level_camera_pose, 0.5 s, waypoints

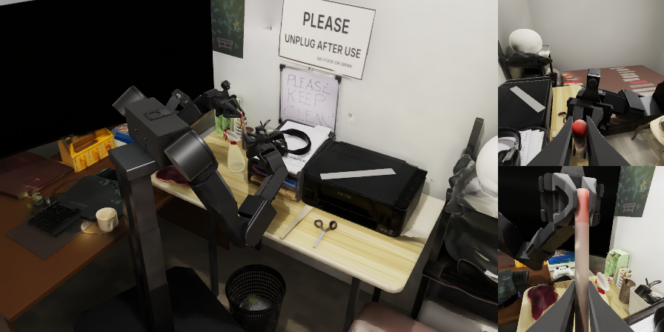R -10 931 1571, -56 -15 82, 83 -7 55, 13. L -31 847 1592, 72 8 -69, -69 1 -72, 13. Camera 1255, 0 56 83, 100 0 0
R497733643444485582583493555013 L492712648572508431431501428013

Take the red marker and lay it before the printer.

R498733641444485581583493556000 L490712650572508431431500428042
